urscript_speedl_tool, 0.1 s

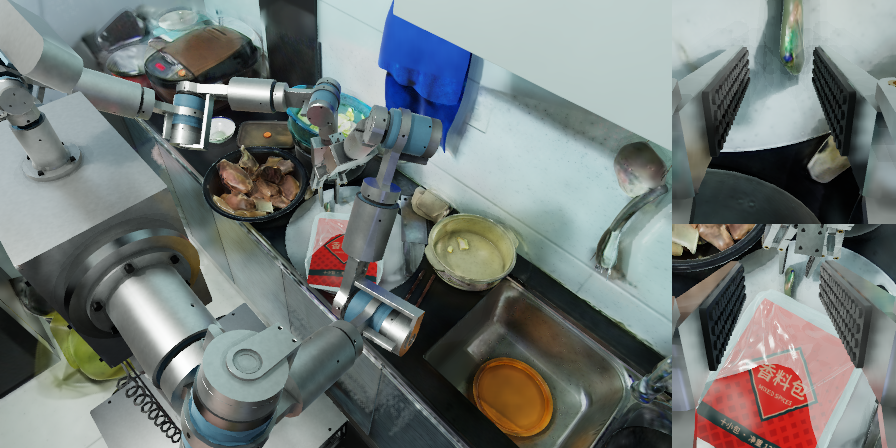R -4 710 736, -18 81 56, 92 -7 39, 40. L -16 941 866, 0 100 0, -96 0 -26, 34. Camera 979, 0 77 64, 100 -1 0

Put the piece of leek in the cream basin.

speedl(in_tool([0.000, 0.000, 0.000, 0.00, 0.00, 0.00]), a=5) # right
rq_move(141) # right
speedl(in_tool([0.022, 0.107, -0.167, 0.07, 0.00, -0.02]), a=5) # left
rq_move(136) # left
